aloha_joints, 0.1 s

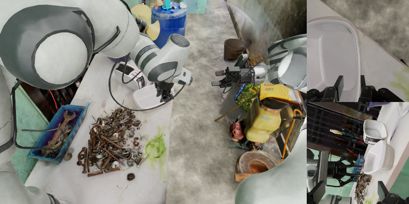R joints -21 53 0 -81 66 74 -67, 618 -265 175, -10 99 -11, 31 -7 -95, 88. L joints -38 23 4 -116 19 142 5, 531 -16 112, 19 13 -97, -81 -54 -23, 32. Camera -78 -21 739, 68 4 -74, 8 -100 1
[-0.665, 0.404, 0.063, -2.020, 0.335, 2.471, 0.096, 0.36, -0.367, 0.922, -0.001, -1.415, 1.152, 1.300, -1.172, 1.00]

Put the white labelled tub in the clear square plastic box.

[-0.658, 0.339, 0.068, -2.089, 0.337, 2.476, 0.107, 0.44, -0.367, 0.922, -0.001, -1.415, 1.152, 1.300, -1.172, 1.00]
